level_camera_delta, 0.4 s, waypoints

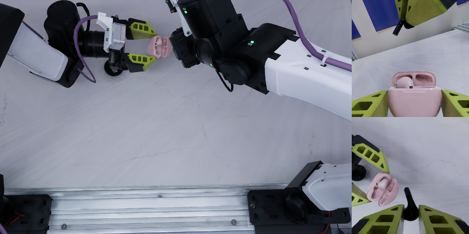R 20 526 412, -31 65 70, 88 -9 47, 15. L -50 590 430, 100 3 -3, -4 27 -96, 50. Camera 706, 0 91 41, 100 0 0

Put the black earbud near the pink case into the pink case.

R478504484478466477496 L500500500500500500459
